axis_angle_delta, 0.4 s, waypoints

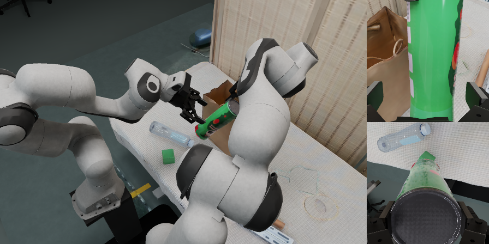R 490 50 392, -40 39 -83, -3 -91 -41, 59. L 421 132 342, 57 -55 -61, -70 -72 -1, 85. Camera -82 -411 1170, 38 51 -77, 80 -60 0

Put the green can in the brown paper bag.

right position: 6.0 0.1 11.9; rotation: -0.42 -0.91 -0.07 14.5; gripper: 1.9
left position: -3.0 13.6 -0.1; rotation: 0.83 0.48 -0.30 23.3; gripper: 8.5
